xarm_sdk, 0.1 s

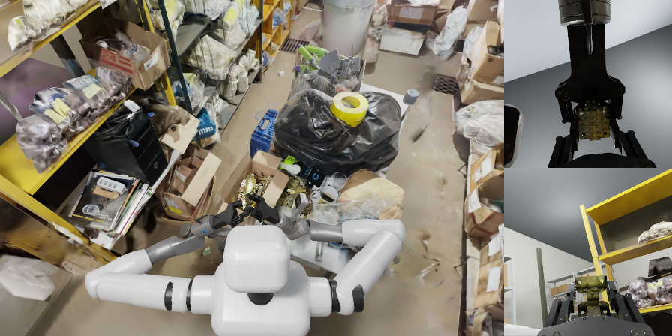R 272 38 347, 8 69 72, 99 5 -16, 39. L 267 53 311, 14 -80 58, 98 5 -17, 40. Camera -159 11 1185, 56 2 -83, 1 -100 -1
right.set_servo_cartesian([272.2, 38.0, 346.8, -12.2, -42.2, -78.8])
right.set_gripper_position(461)
left.set_servo_cartesian([267.2, 52.6, 311.1, -16.2, 52.7, -100.3])
left.set_gripper_position(467)

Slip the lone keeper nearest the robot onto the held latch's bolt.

right.set_servo_cartesian([274.2, 38.7, 345.8, -12.6, -42.0, -78.9])
right.set_gripper_position(0)
left.set_servo_cartesian([267.5, 52.6, 311.0, -16.2, 52.7, -100.3])
left.set_gripper_position(0)
